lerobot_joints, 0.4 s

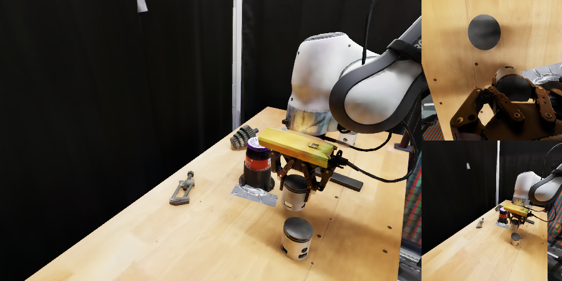R joints 19 20 -6 -127 7 149 100, 538 123 74, 0 2 -100, 100 -6 -1, 58. Camera 412 612 475, 53 -69 -48, -80 -60 -3
{"j1.pos": 18.7, "j2.pos": 20.1, "j3.pos": -6.1, "j4.pos": -127.2, "j5.pos": 6.9, "j6.pos": 148.6, "j7.pos": 100.0, "grip.pos": 66}

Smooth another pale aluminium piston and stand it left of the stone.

{"j1.pos": 20.8, "j2.pos": 25.3, "j3.pos": -6.5, "j4.pos": -122.0, "j5.pos": 5.8, "j6.pos": 148.4, "j7.pos": 104.0, "grip.pos": 20}
